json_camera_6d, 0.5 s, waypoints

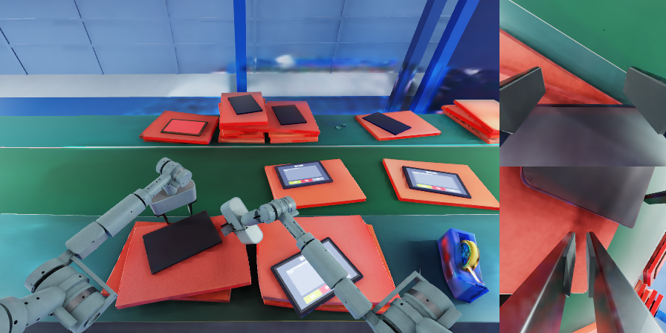R -87 223 890, -44 32 84, -55 -83 3, 10. L -279 191 935, -10 63 77, 87 -33 37, 85. Base. Camera 807, -1 -77 -64
{"right": {"position": [-0.087, 0.223, 0.890], "rotation": [-0.710, 0.452, -0.540, -0.552, -0.833, 0.030], "gripper": 0.010}, "left": {"position": [-0.279, 0.191, 0.935], "rotation": [-0.490, -0.706, 0.511, 0.866, -0.330, 0.375], "gripper": 0.085}, "base": [0.000, 0.000, 0.000]}

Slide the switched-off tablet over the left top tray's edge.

{"right": {"position": [-0.087, 0.223, 0.890], "rotation": [-0.710, 0.452, -0.540, -0.553, -0.833, 0.030], "gripper": 0.010}, "left": {"position": [-0.270, 0.197, 0.919], "rotation": [-0.475, -0.717, 0.510, 0.875, -0.320, 0.364], "gripper": 0.086}, "base": [0.000, 0.000, 0.000]}
